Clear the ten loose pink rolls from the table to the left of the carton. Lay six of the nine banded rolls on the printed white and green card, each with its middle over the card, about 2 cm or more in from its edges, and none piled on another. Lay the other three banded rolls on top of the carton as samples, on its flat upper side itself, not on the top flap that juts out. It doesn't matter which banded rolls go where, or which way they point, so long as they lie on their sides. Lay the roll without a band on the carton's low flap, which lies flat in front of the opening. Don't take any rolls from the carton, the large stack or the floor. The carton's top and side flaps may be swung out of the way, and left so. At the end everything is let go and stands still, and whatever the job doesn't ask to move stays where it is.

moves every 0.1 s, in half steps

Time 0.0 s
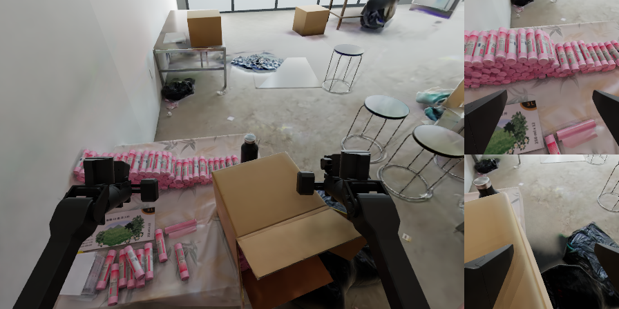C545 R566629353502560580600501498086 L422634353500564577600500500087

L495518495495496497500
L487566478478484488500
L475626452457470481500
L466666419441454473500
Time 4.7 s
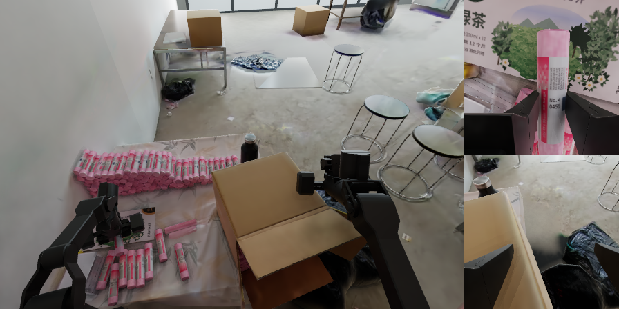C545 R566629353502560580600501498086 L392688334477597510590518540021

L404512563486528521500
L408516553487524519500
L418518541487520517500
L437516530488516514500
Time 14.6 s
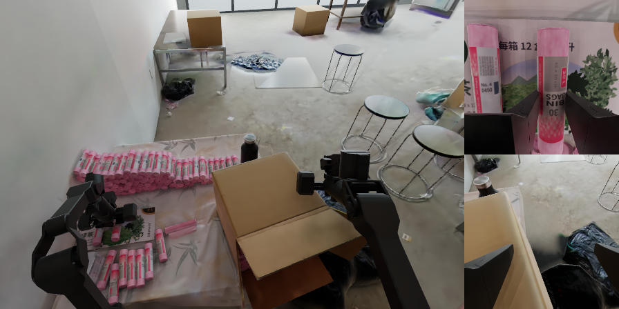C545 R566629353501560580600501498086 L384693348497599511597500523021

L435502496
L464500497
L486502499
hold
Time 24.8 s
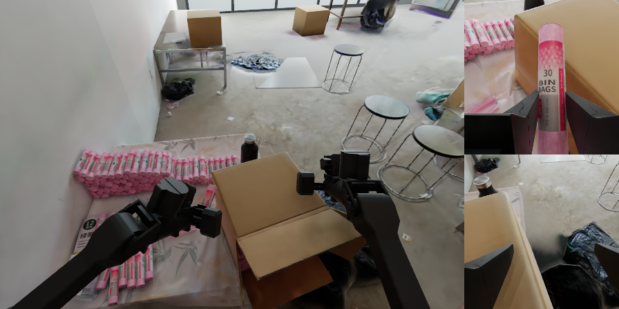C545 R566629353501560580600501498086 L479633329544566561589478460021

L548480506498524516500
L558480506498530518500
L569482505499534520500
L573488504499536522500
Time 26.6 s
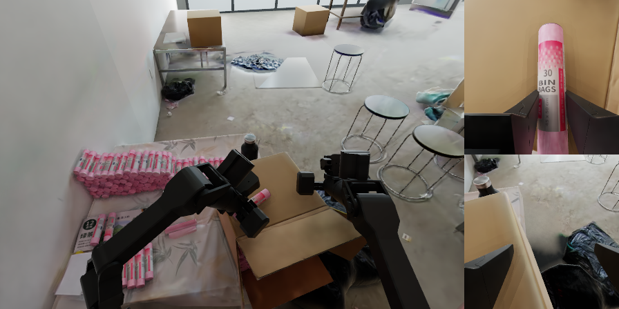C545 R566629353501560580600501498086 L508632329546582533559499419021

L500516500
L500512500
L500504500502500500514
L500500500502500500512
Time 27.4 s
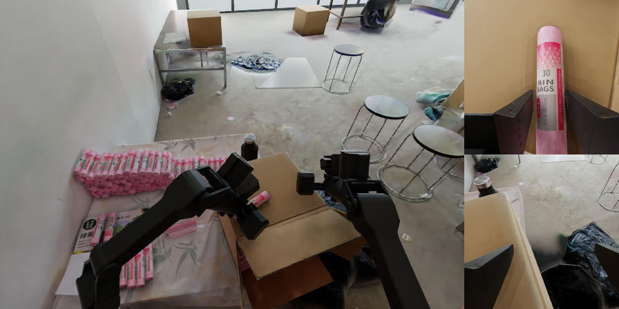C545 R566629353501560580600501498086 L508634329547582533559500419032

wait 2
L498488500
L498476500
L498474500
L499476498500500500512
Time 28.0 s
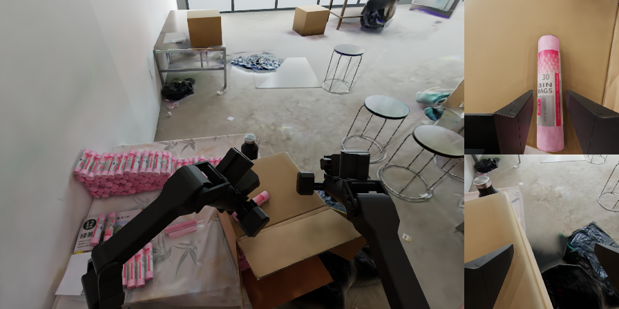C545 R566629353501560580600501498086 L508630329547582534559500419036

L499478498500500502512
L498486500500500502505
L498496500
hold
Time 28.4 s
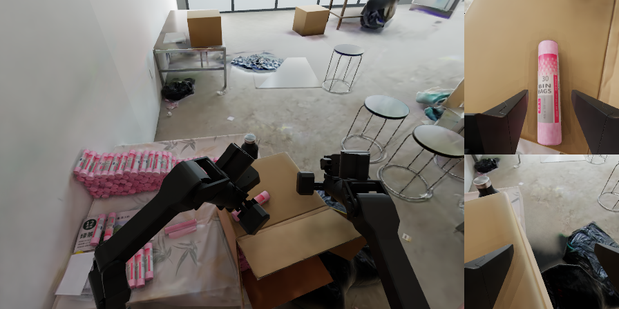C545 R566629353501560580600501498086 L507627329547582533559500419044

hold
hold
L496500499500498498500
L486500505499492496500
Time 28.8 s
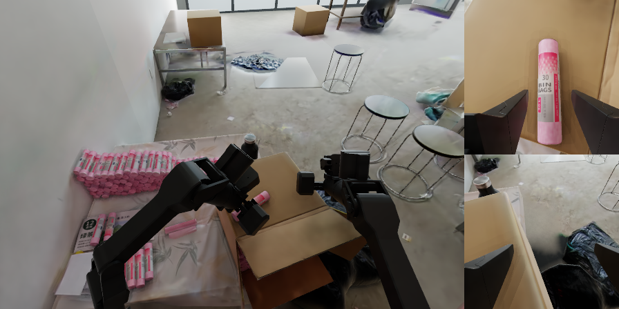C545 R566629353501560580600501498086 L507627328547582534559499420044

L472500505496486493500
L457502506495480488500
L449508506494474484500
L444512502494470482500
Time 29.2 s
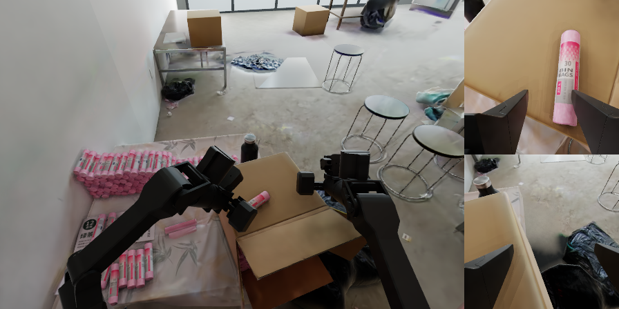C545 R566629353501560580600501498086 L498628330548579539571492430044

L440518500494470482500
L439524497494472482500
L443528496494474482500
L452526494494478484500
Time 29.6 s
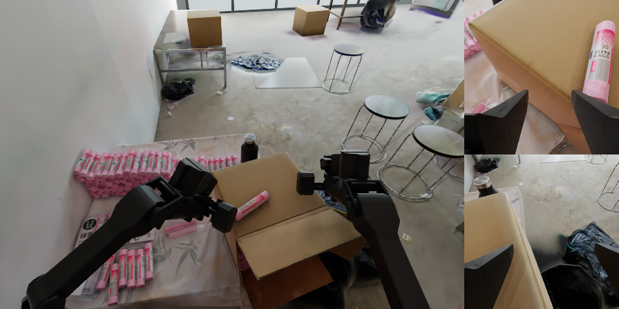C545 R566629353501560580600501498086 L487632329549574546582480446044

L465520493497482487500
L479514495498490491500
L490508498
hold
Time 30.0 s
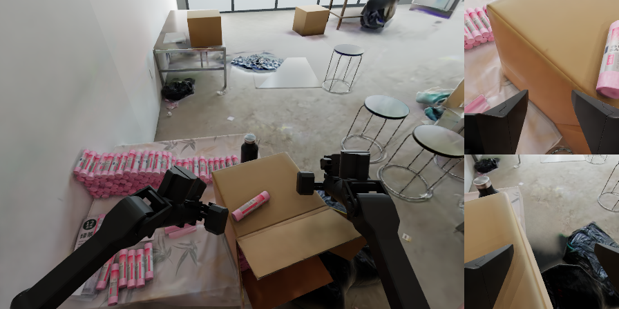C545 R566629353501560580600501498086 L483634329549572549584475452044

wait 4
L496504501500498502500
L481518503499492504500
L457538506499482506500
L438558507496474507500
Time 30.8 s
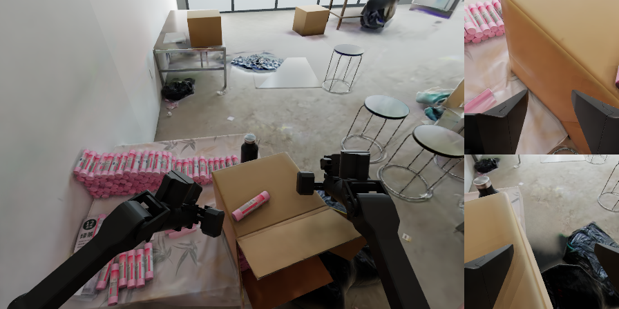C545 R566629353501560580600501498086 L478640329544574551588477458044

L423572503496468509500
L407586500495464511500
L397596493495460513500
L392604486495458513500
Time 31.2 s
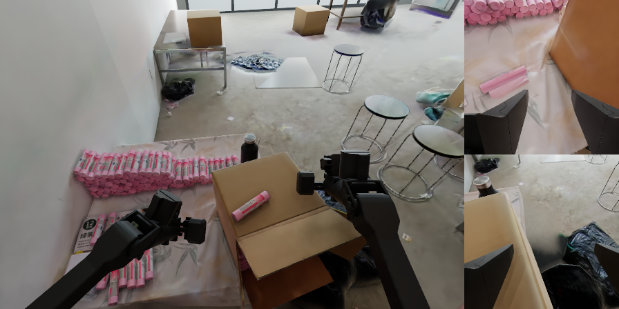C545 R566629353501560580600501498086 L459657328524579557597484482044

L390608477495458513500
L392608471497458514500
L398604464497460514500
L407596460497464512500
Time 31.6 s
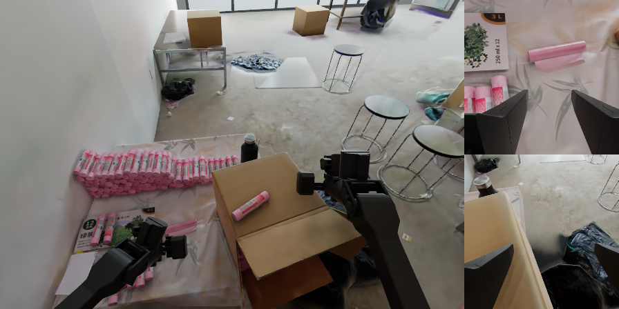C545 R566629353501560580600501498086 L438678322500581558599493510044

L419586461498468510500
L433572465500474510500
L451554471500480508500
L471532483499488504500
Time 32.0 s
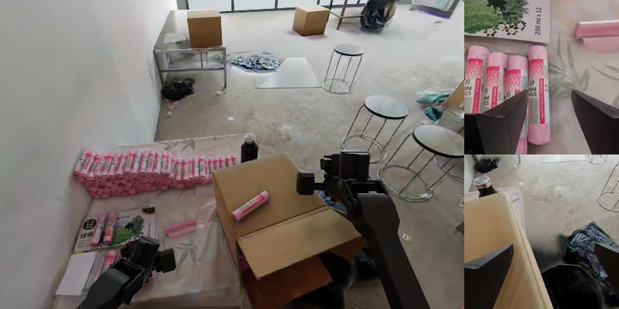C545 R566629353501560580600501498086 L426691315485581556597499526044

L489512495
L496500499
hold
hold
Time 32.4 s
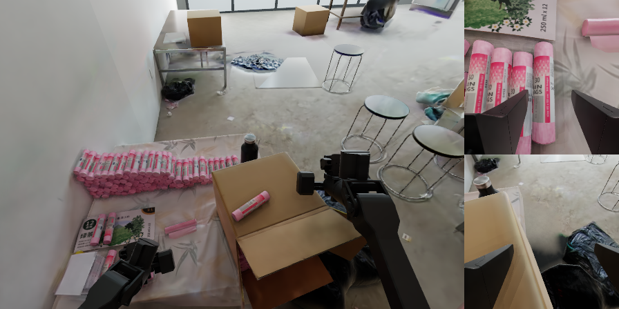C545 R566629353501560580600501498086 L425692315485581556596499528044

hold
hold
L499510504502500500490
L495520505502500500490
L496516501
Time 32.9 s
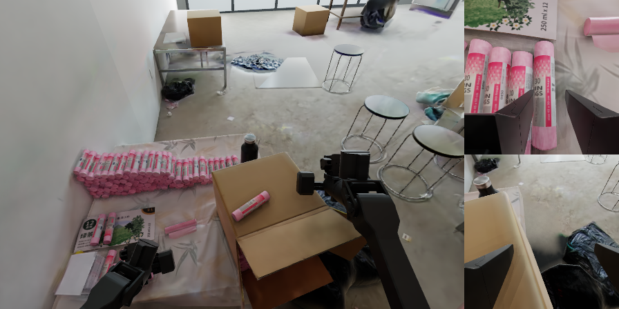C545 R566629353501560580600501498086 L425694316485581557596499527033

L498514500
L500520498
L499518498
L504514501
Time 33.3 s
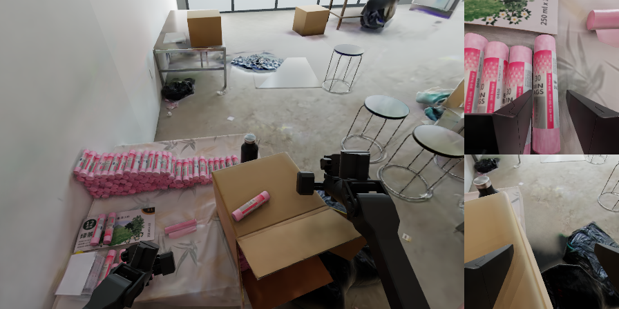C545 R566629353501560580600501498086 L425697316485581557596499527033

L508514502
L504510501
L504510501
L504512501
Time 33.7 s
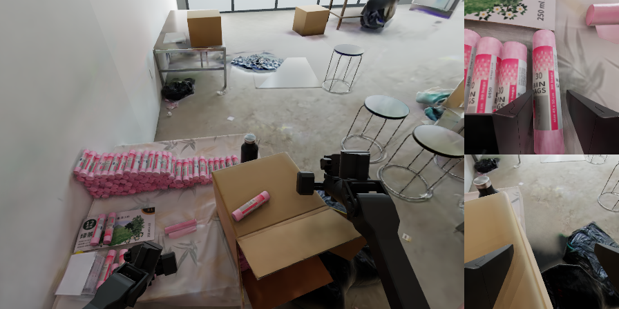C545 R566629353501560580600501498086 L426699316485581557596499527033

L504514499
L502506500500500500481
L500502500500500500481
L498502500498500500490
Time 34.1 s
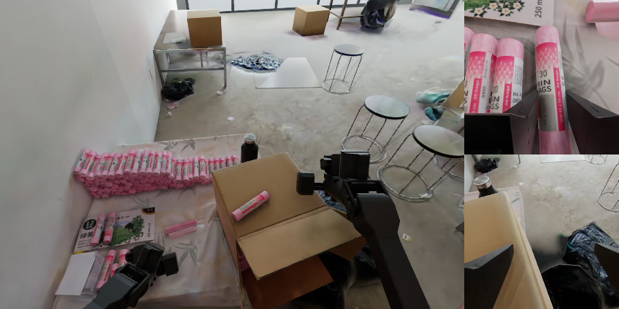C545 R566629353501560580600501498086 L426700316485581557596499527022

L499502498498500500493
L498500500500500500493
L500502498500500502493
L499490498
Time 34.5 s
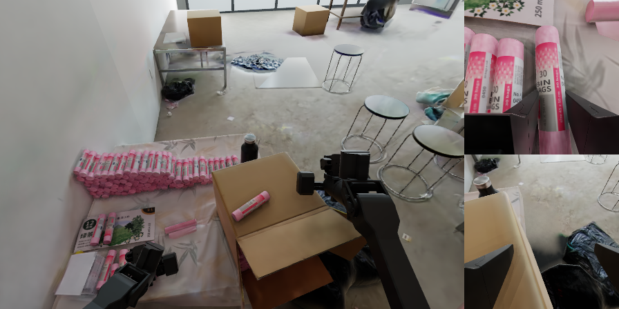C545 R566629353501560580600501498086 L426700316485581557596499527022

L500476500
L500482500
L500482500
L500476500
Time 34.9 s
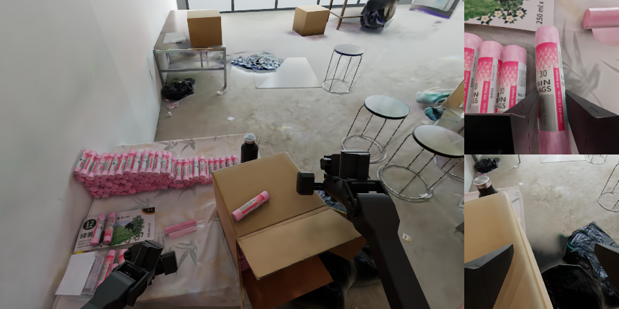C545 R566629353501560580600501498086 L426696316484581556596500527021

L500482500
L502494500
hold
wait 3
L505492505502502499490
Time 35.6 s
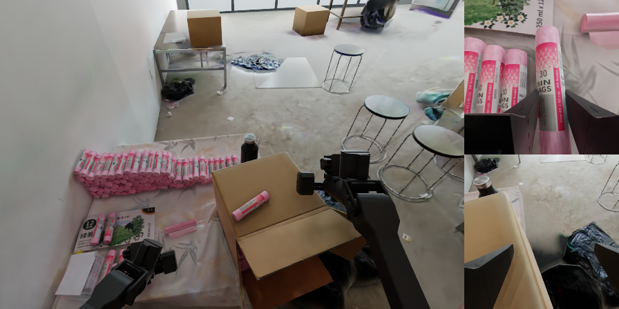C545 R566629353501560580600501498086 L426695316485581556596500527021

L517476515502508499504
L536454528503516495500
L556430539506524493500
L570412542508530494500
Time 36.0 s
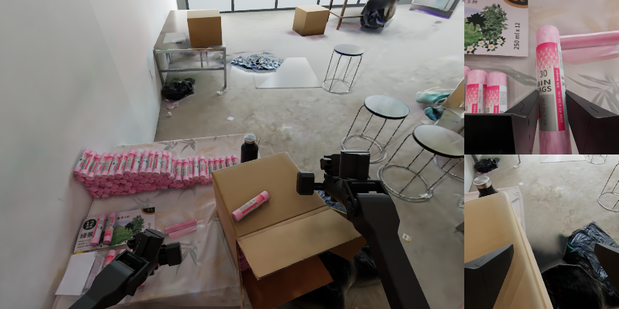C545 R566629353501560580600501498086 L435684322495580560599495515021

L584396544510534492500
L593386542513538491500
L596380536513540491500
L598378529515540491500
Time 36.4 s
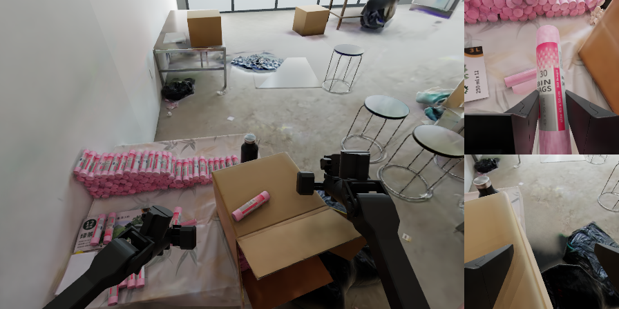C545 R566629353501560580600501498086 L453661330516574565599489488021

L594380519514540493500
L588388512514538493500
L577402505512534493500
L564420499510528494500
